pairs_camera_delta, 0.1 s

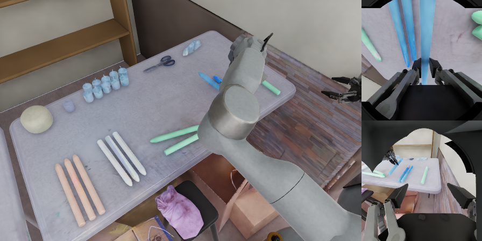R 561 -137 973, -72 -34 61, 67 -58 46, 98. L 178 -123 1050, -12 29 95, -71 64 -29, 21. Camera 834, -1 -61 -79

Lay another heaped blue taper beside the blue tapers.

L: position x=+16 y=-4 z=-1 rotation rx=+0.6 ry=+2.1 rz=+2.4 grip=-21
